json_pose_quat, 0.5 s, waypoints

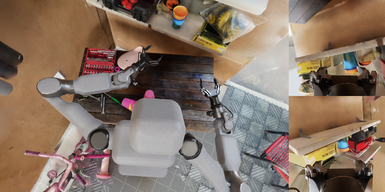R 396 -354 293, 92 34 21, -37 92 14, 86. L 539 -47 332, 75 -65 -7, 65 73 23, 87. Camera -26 0 1171, 30 2 -95, 7 -100 0
{"right": {"position": [0.396, -0.354, 0.293], "rotation": [0.754, -0.065, 0.625, 0.190], "gripper": 0.086}, "left": {"position": [0.539, -0.047, 0.332], "rotation": [0.662, 0.332, 0.651, -0.164], "gripper": 0.087}}

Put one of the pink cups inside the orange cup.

{"right": {"rotation": [0.755, -0.065, 0.624, 0.191], "gripper": 0.088}, "left": {"position": [0.434, 0.021, 0.262], "rotation": [0.496, 0.534, 0.665, -0.163], "gripper": 0.088}}
